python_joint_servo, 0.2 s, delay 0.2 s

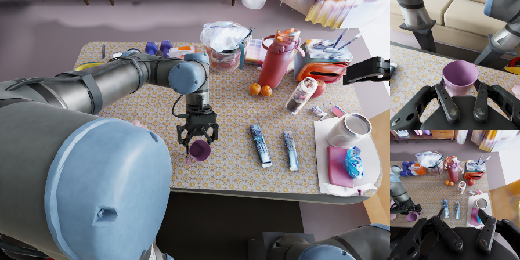R joints -72 -55 -113 -77 83 15, 374 -334 412, 44 1 -90, 0 -100 -1, 88. L joints -102 -111 -105 -96 79 156, 324 23 86, -68 -4 -74, -20 97 14, 71. Camera 78 5 757, 44 4 -90, 5 -100 -3
right.servo_j([-1.260, -0.958, -1.967, -1.347, 1.444, 0.266])
right.gripper.move(0.088)
left.servo_j([-1.787, -1.930, -1.828, -1.684, 1.385, 2.723])
left.gripper.move(0.071)

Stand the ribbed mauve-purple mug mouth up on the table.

left.servo_j([-1.731, -2.082, -1.719, -1.879, 1.315, 2.892])
left.gripper.move(0.031)
